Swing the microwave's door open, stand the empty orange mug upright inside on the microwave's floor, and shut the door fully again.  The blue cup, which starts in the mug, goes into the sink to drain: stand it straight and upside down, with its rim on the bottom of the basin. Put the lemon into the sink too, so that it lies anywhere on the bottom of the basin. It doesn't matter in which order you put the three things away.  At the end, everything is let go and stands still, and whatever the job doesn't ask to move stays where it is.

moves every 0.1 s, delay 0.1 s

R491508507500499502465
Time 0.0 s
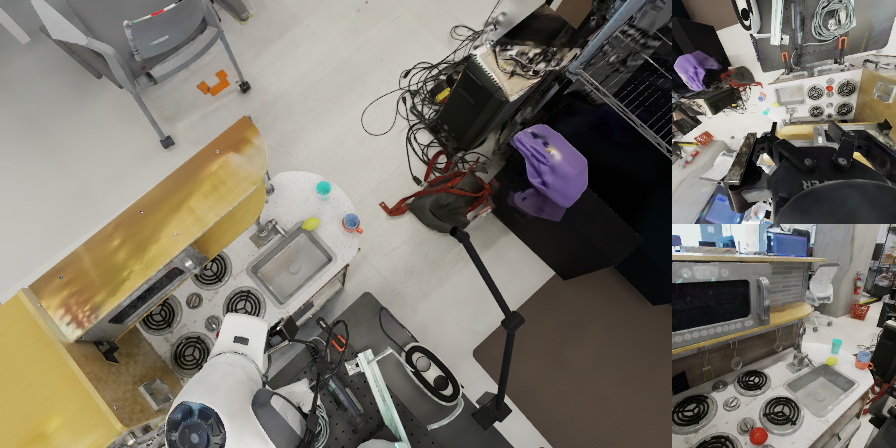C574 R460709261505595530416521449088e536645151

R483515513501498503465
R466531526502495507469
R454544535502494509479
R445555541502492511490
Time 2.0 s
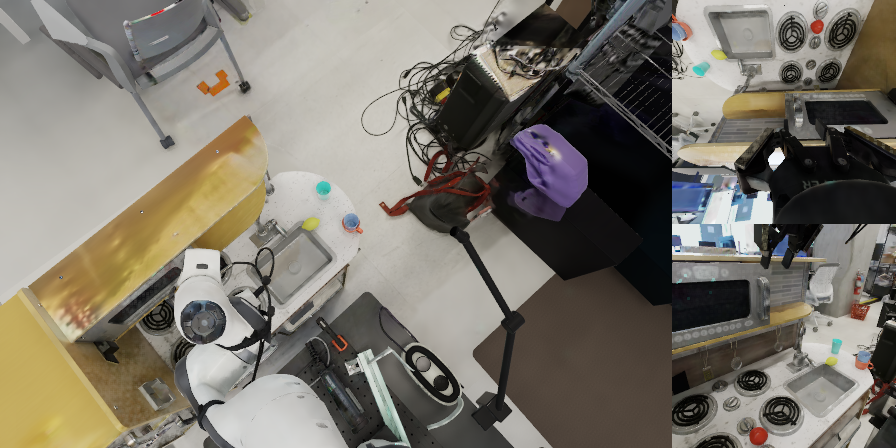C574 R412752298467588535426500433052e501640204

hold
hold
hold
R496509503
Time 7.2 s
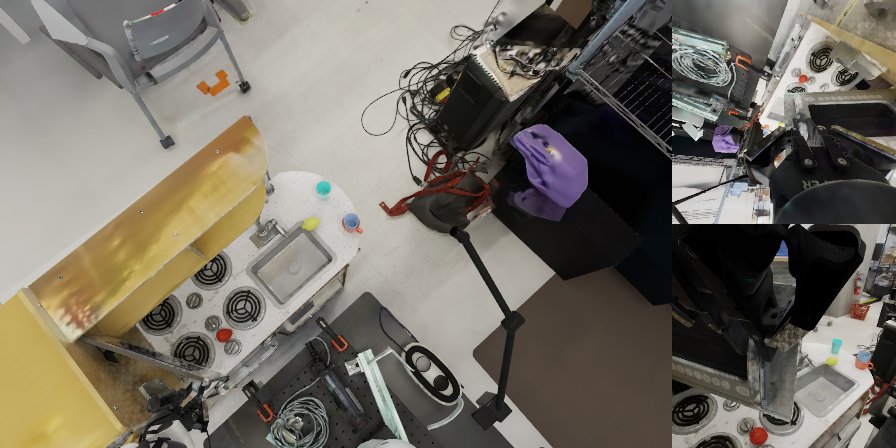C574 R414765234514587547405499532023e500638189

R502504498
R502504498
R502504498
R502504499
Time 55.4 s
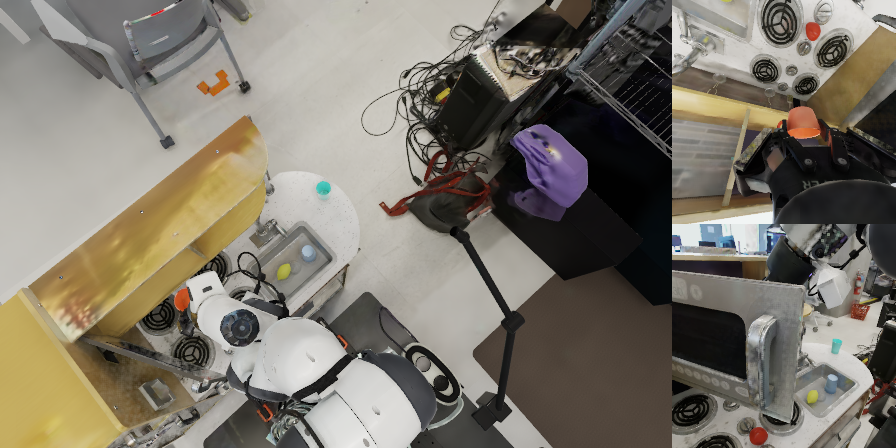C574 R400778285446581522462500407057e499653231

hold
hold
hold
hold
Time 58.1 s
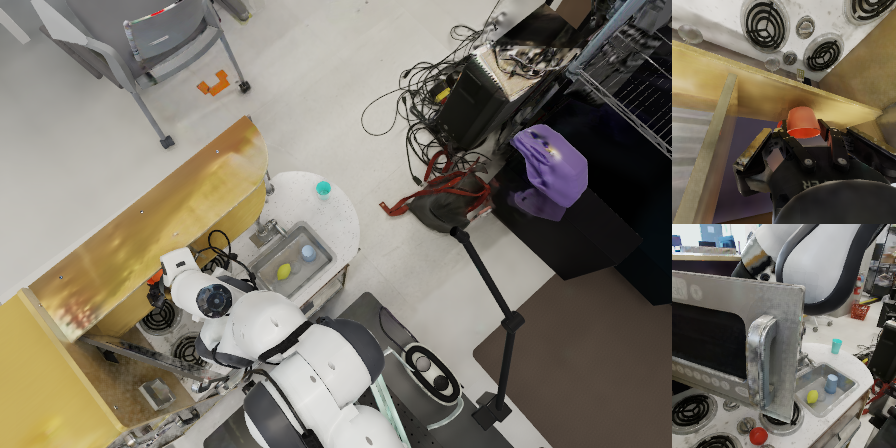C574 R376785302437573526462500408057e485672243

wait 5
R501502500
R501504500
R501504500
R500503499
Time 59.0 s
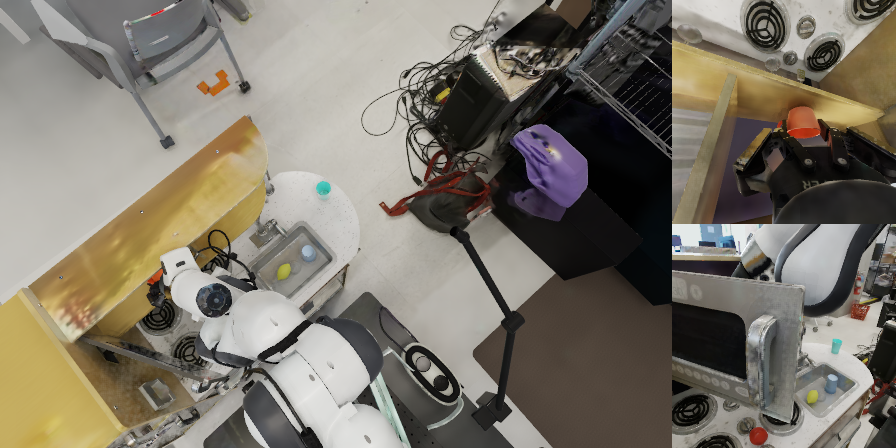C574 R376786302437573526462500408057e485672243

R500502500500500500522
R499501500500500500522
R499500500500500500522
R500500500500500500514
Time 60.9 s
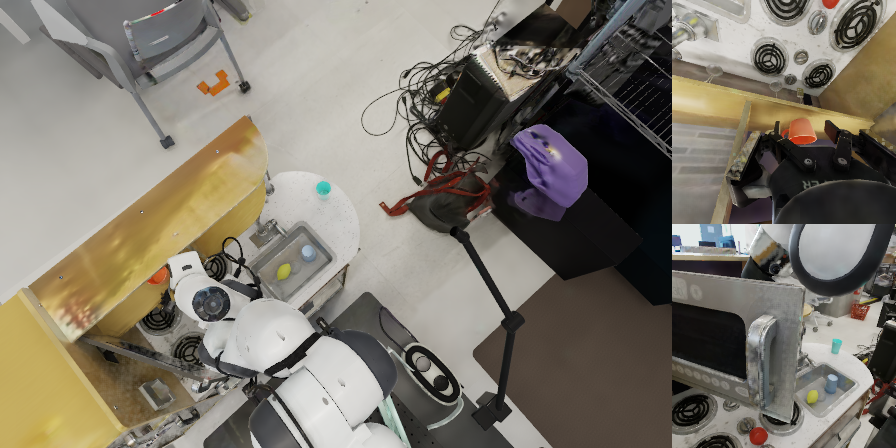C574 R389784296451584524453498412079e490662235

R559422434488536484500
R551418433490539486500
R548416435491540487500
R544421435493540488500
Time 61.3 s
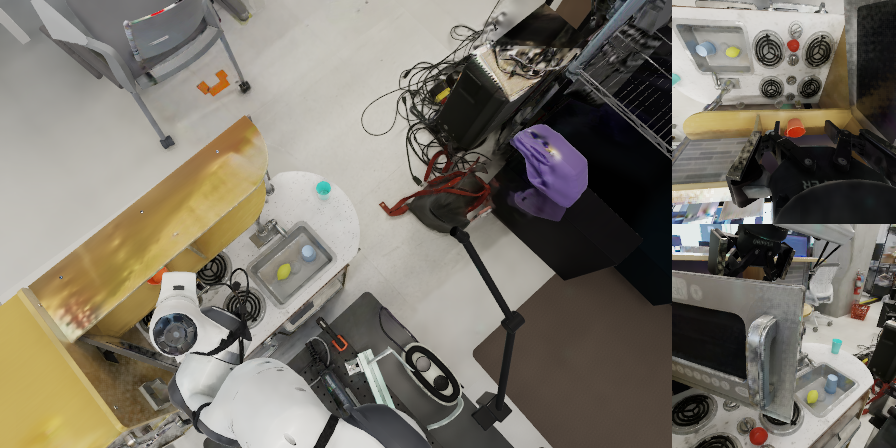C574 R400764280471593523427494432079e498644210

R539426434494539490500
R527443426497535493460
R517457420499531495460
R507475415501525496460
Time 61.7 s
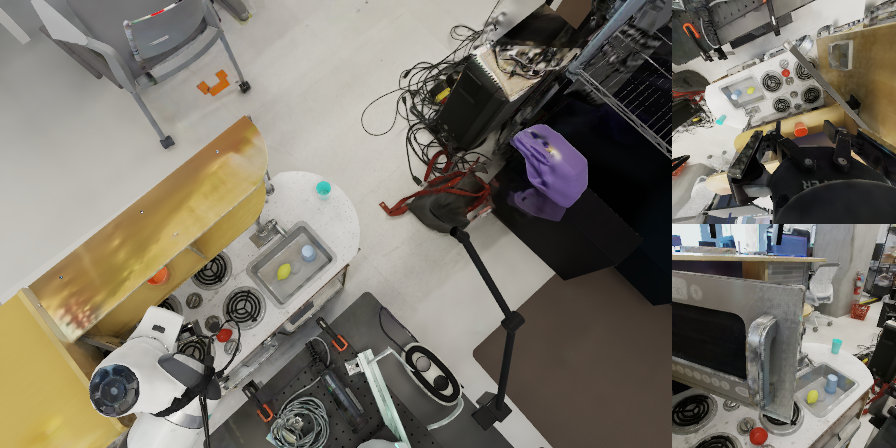C574 R405742260488597522407497462070e505637184

R501488413503521497460
R501515432504517498460
R503538450504514499460
R508553480503510499466
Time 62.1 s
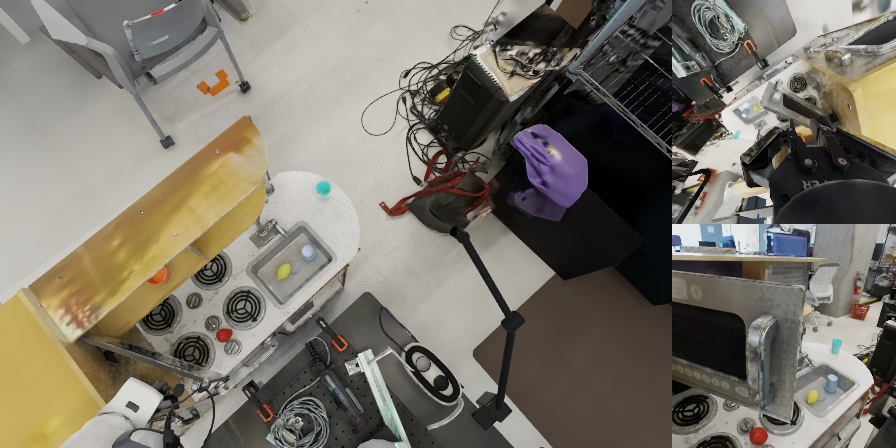C574 R402739233494597524402499480029e509637171

R509558502503506499477
R506550514502504500487
R502540515
R499525510
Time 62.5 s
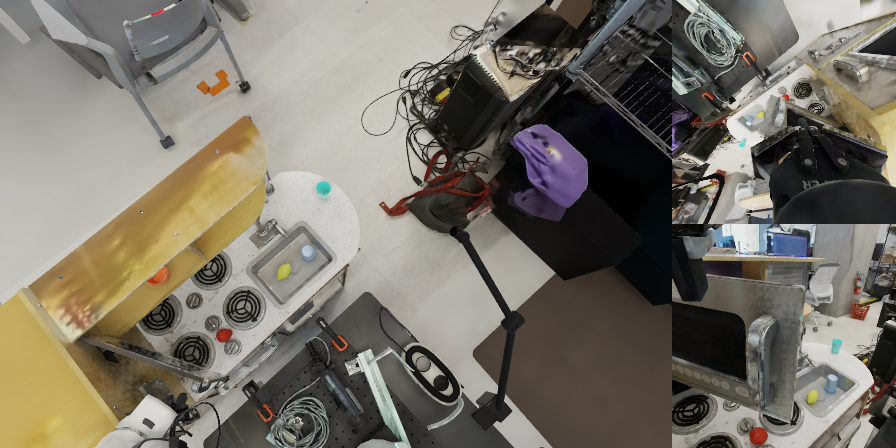C574 R405753230497597526401501485000e506637174

R497513506
R498505504503501501500
R498501504504501501500
R498500504504501501500
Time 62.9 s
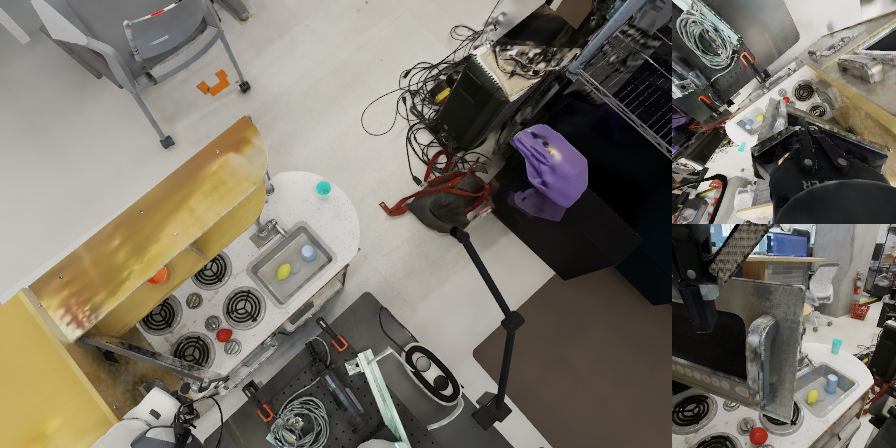C574 R405758231497597524401501486000e504637179

R499500505503501501500
R499500505
R500500504
R501501502
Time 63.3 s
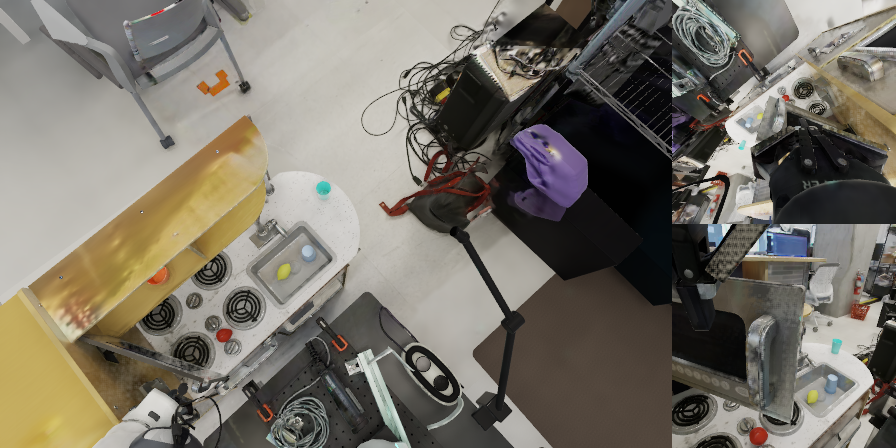C574 R404758232497596526401500487000e503637178

hold
hold
hold
R503503510501497501500
R506506521502494501500
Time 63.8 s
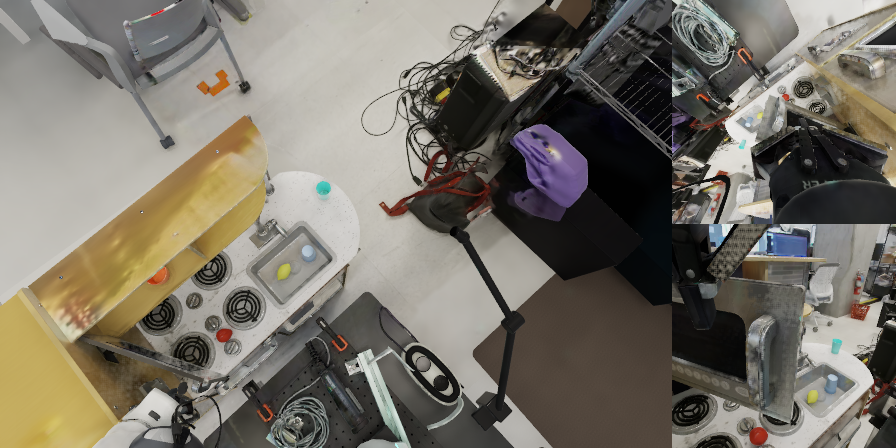C574 R404758232497596527401500487000e503637179

R513505541504489501500
R519504556505485500500
R518502571506481501500
R516501580507479501500
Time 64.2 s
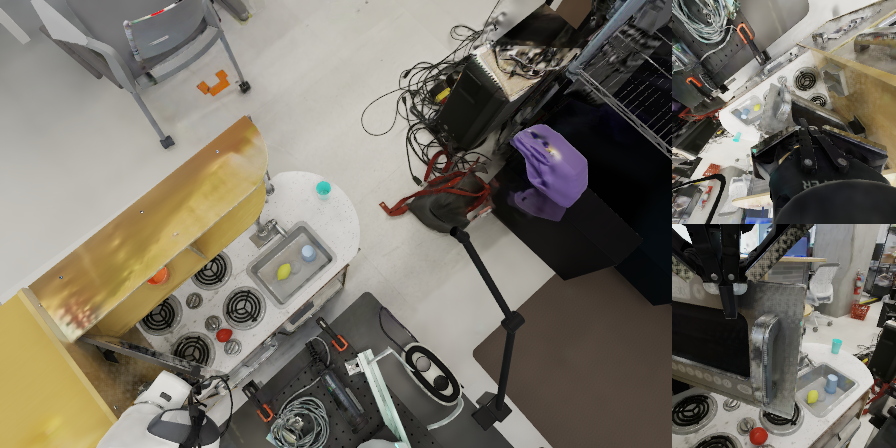C574 R407759244492595531402499478000e503637181

R507502584507477501500
R499503586506477501500
R487504582505477502500
R477504580504478502500
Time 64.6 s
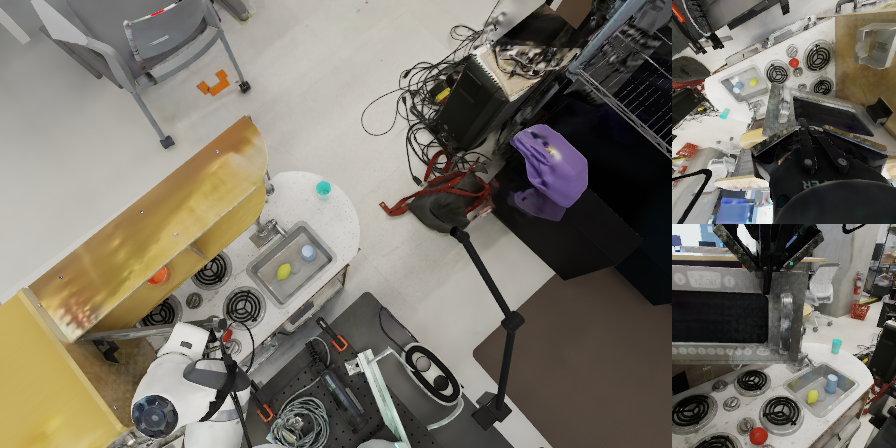C574 R411758268483591538409500459000e503638191

R470504572503480502500
R467505566503481502500
R466505556503484502500
R468505548503486502500
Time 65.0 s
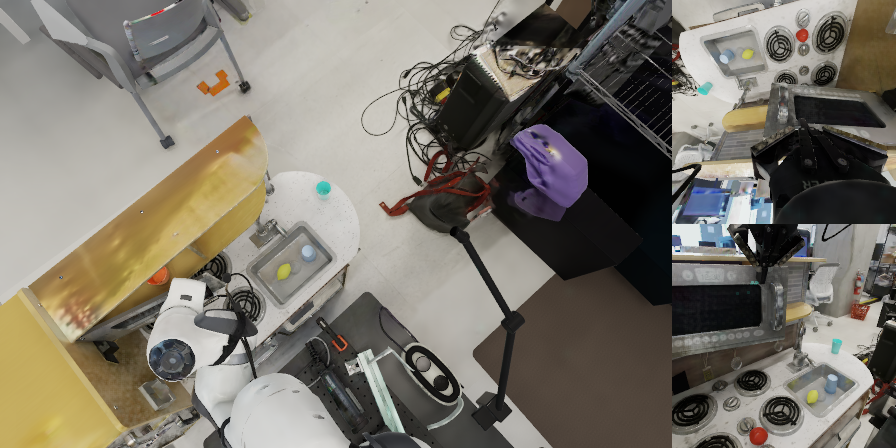C574 R405758288473589538418500443000e501641208

R473504538502489501500
R478504530502490501500
R484503522502493500500
R490503517502495500500
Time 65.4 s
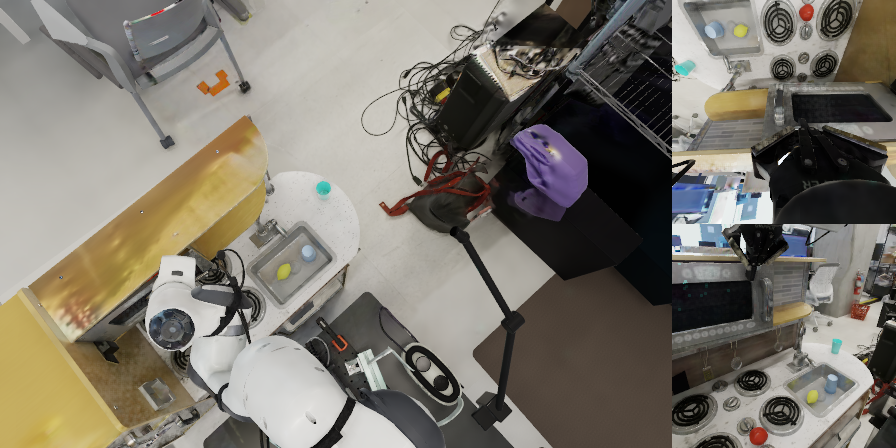C574 R397758297467587537424499435000e500646219

R495503513501496499500
R498503510501497499500
R499502508501497498500
R499502508
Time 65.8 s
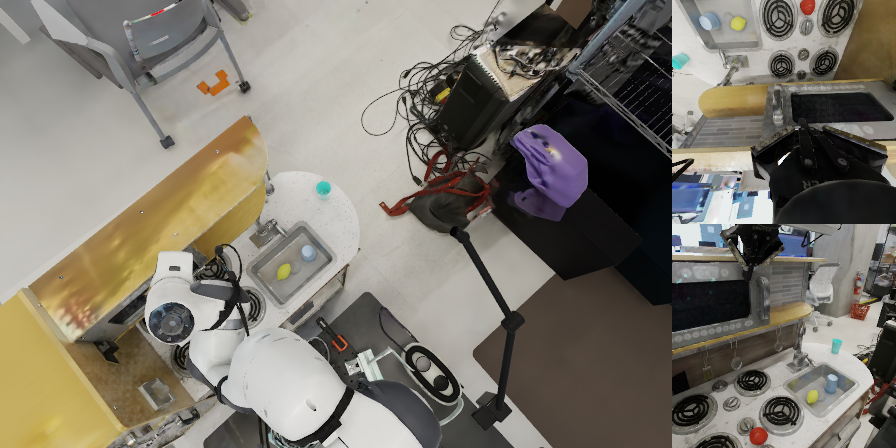C574 R396759298466587536425499434000e500647221

R499501508
R499501508
R499501508
R499501508
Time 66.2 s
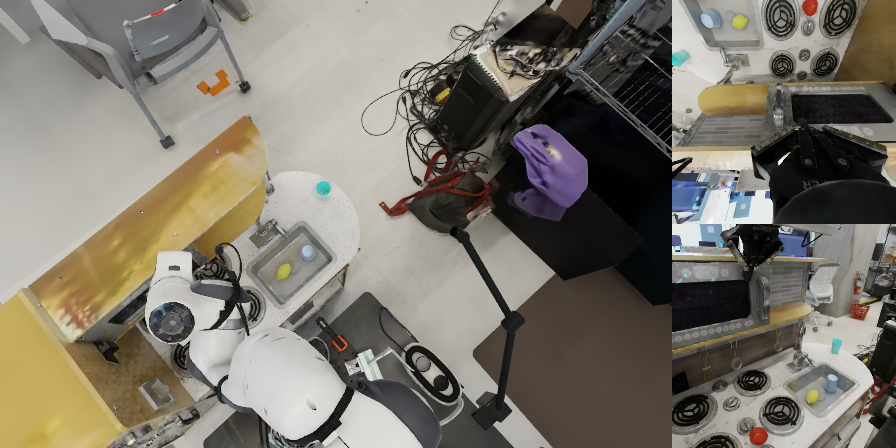C574 R396759299466587536427500432000e500647221

R499501508
R505496501
R511492495
R522484483
R533476471
R540473465
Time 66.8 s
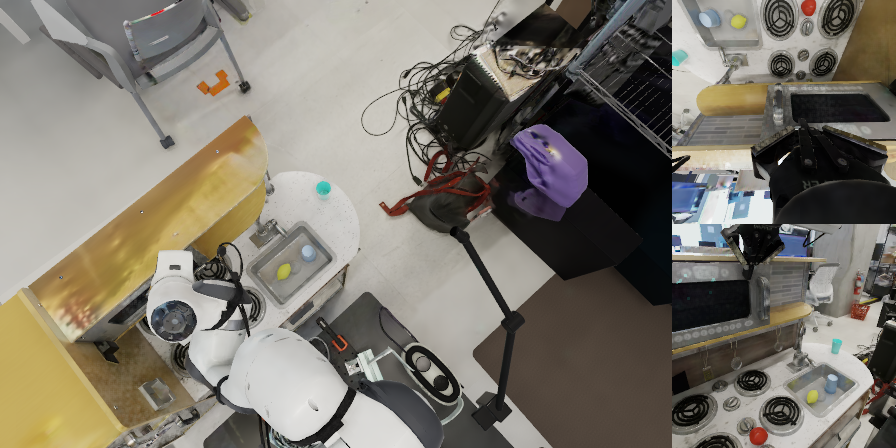C574 R396757298464587535427498431000e501646219

R545475462502501497500
R542481467503502496500
R538487473503502495500
R531493483503502496540
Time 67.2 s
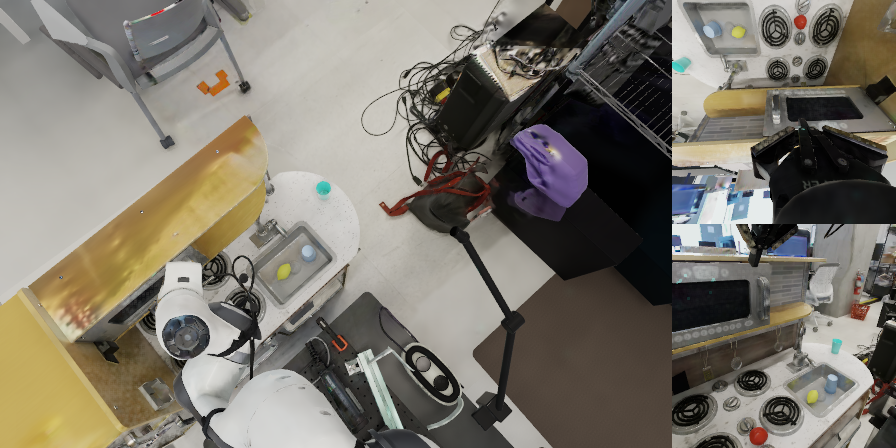C574 R402750289463587534428496431000e503640206

R524497490503502496540
R517499494502501497540
R513501495501501498540
R511501496501501498540
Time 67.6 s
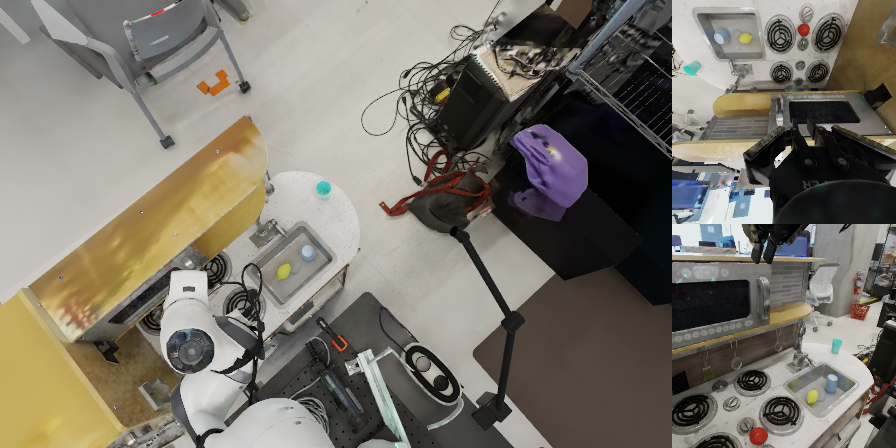C574 R406749287465587535427498431028e503639198

R510500496501501499540
R509499496501501499540
R507499497501501499535
R504499498501500499525
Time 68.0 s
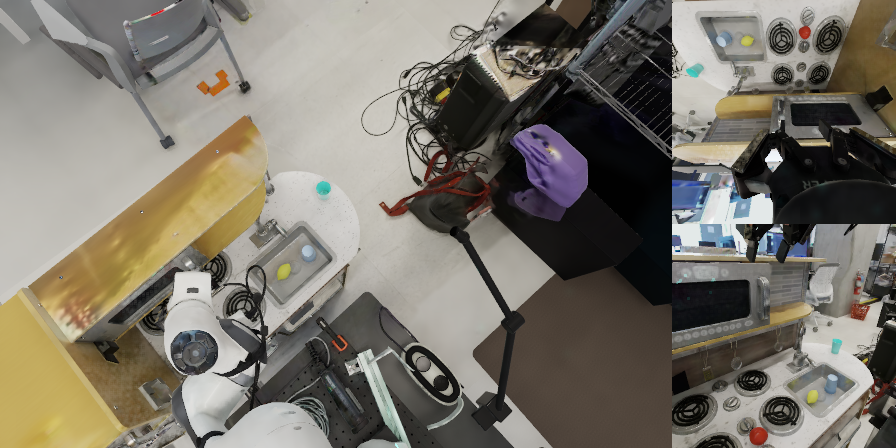C574 R408749286466587536427499432067e503638197

R501499499501500500515
R499500500500500500506
hold
R498501501
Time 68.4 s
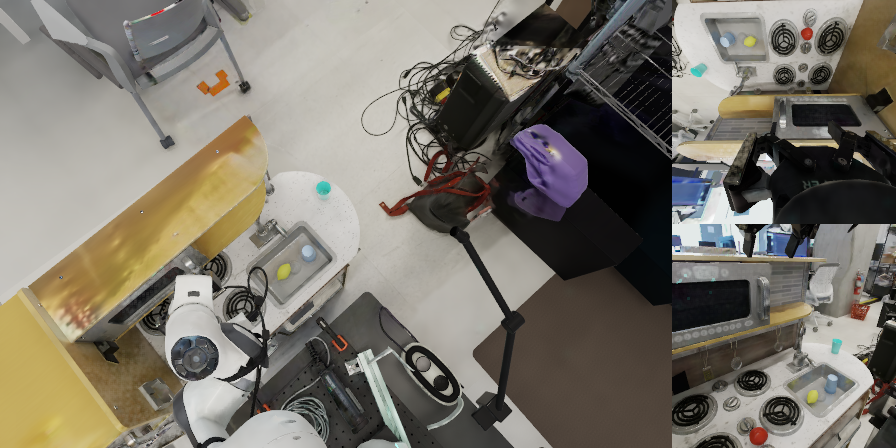C574 R409749286466587537427501432088e503638194

R498501501
R498501501
R497501500
R497501500
R497501500
R498501501
R498501501
R498501501
R498500501
R498500501
hold
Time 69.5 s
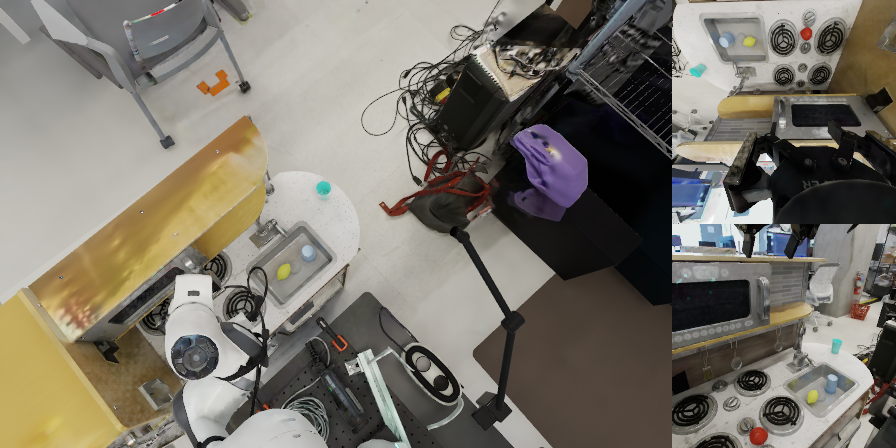C574 R409749286466587536427500432088e503638195

hold
hold
hold
hold
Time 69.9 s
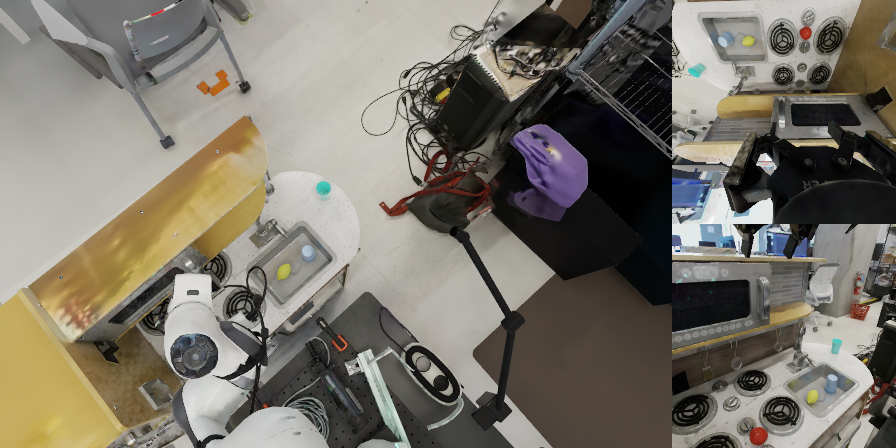C574 R409749286466587536427500432088e503638196

hold
hold
hold
hold
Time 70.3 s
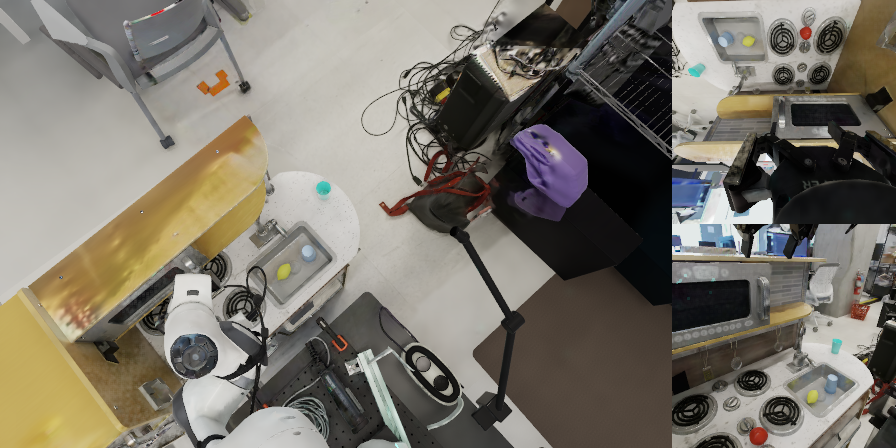C574 R409749286466587536427500432088e503638196

hold
hold
hold
hold
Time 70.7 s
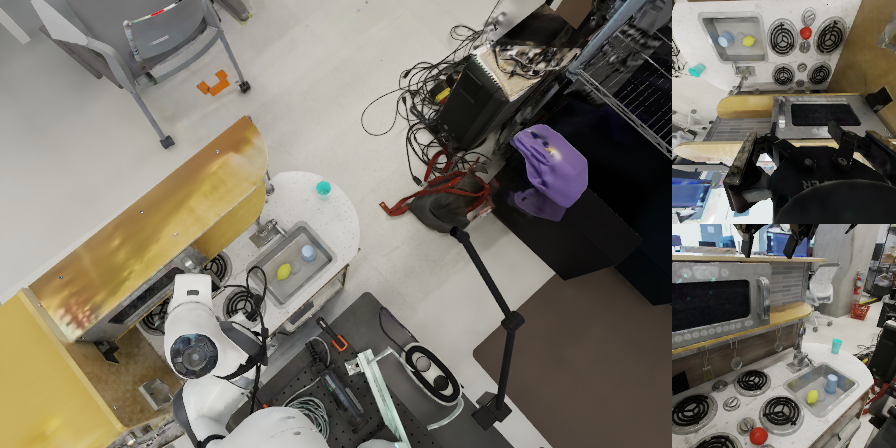C574 R409749286466587536427500432088e503638196

hold
hold
hold
hold
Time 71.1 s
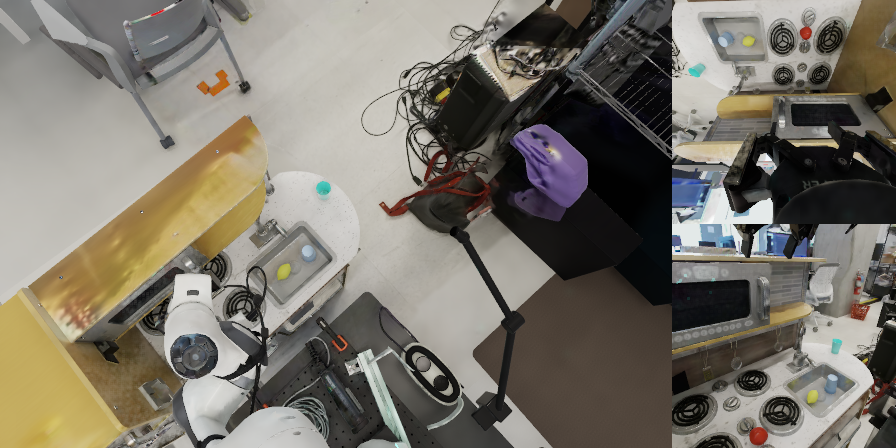C574 R409749286466587536427500432088e503638196

done
